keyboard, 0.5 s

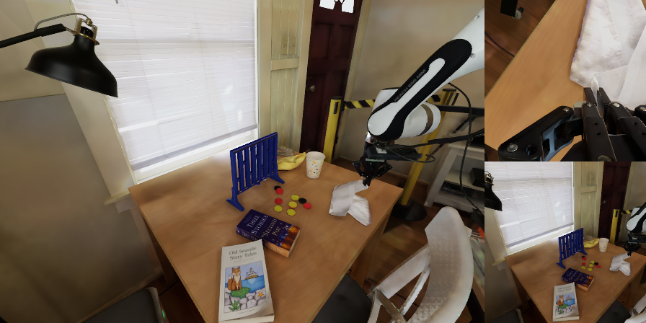R 459 450 639, -1 100 0, -98 0 17, 9. Camera 537, -2 46 89, 100 5 0

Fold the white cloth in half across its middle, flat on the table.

> d10 f29 q1 x9
